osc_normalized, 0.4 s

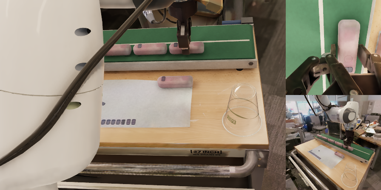R 650 -95 61, 0 1 -100, -100 -1 0, 41. Camera -120 -195 697, 66 22 -72, 15 -98 -16

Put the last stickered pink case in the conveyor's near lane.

[-0.001, -0.002, 0.038, 0.000, 0.000, 0.000, 0.06]
